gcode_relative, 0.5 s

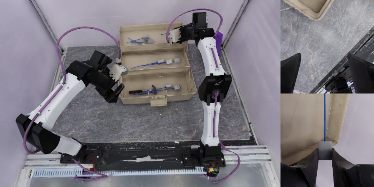R 635 -211 254, 68 46 -56, 54 19 82, 24. L 247 147 223, 25 -37 -90, -77 -64 5, 84. Camera -166 -18 943, 50 3 -86, 2 -100 -2

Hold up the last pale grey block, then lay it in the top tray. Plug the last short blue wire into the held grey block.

T1 G91 G1 X2.7 Y0.3 Z-12.7 A0.0 B0.9 C0.1 S0.0
T2 G91 G1 X1.9 Y2.8 Z3.4 A0.4 B-1.4 C0.2 S88.2
